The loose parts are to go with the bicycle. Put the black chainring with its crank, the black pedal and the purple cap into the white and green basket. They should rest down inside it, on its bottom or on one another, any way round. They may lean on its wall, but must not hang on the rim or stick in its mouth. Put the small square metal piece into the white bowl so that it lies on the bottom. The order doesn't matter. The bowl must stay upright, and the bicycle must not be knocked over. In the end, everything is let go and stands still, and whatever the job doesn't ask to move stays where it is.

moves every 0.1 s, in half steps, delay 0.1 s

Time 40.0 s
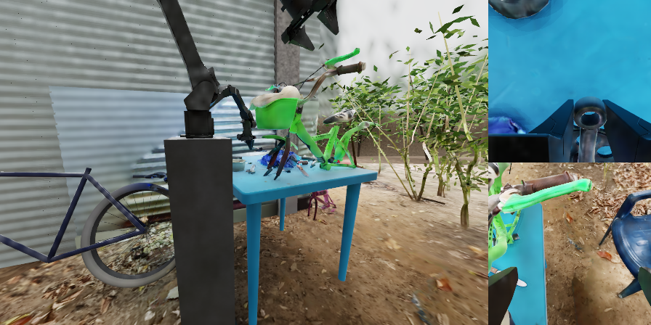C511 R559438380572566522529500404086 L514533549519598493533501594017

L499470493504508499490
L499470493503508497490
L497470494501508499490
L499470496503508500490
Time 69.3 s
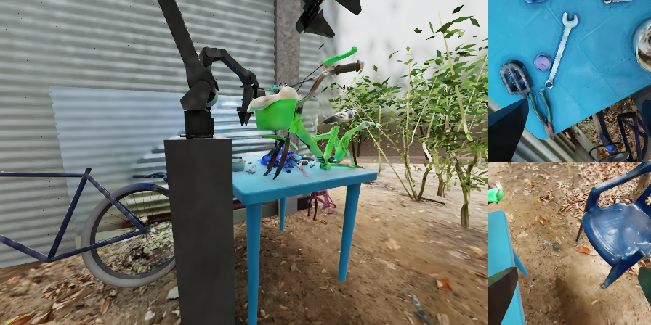C511 R562438362575566507508501400086 L501492500487599509475506403083

L499512528498494504500
L499512528498494504500
L498514527500496506500
L498514527500496506500
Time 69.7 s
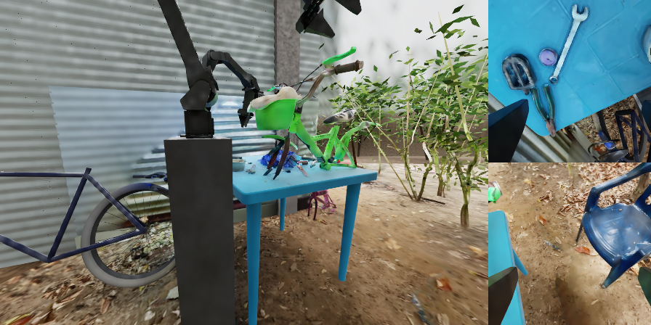C511 R562438362575566507508501400086 L501494505483598508479504402083

L499512528
L498512527500496503500
L498512527501496504500
L498514527500496506500
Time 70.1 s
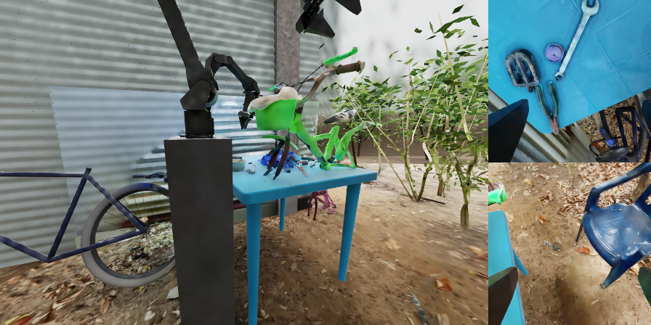C511 R562438362575566507508501400086 L500497510480598507481503402083

L498514527498496504500
L498514527498494504500
L499514525
L498514527501496504500
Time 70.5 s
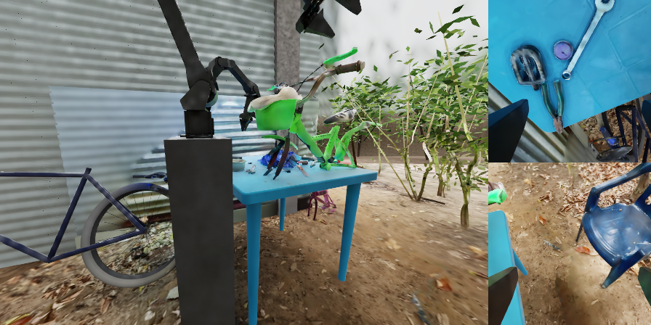C511 R562438362575566507508501400086 L500500516478597506484503401083

L499512525501496504500
L498514524500496506500
L496514525
L495516524500496503500
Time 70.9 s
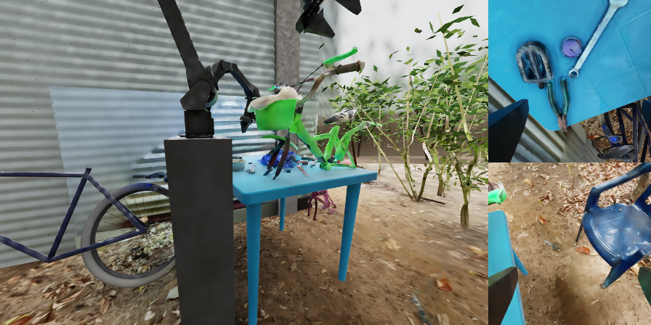C511 R562438362575566507508501400086 L500503521474596505487502401083

L496516525500496503500
L496516525500496503500
L498516527500496503500
L496518525501496504500
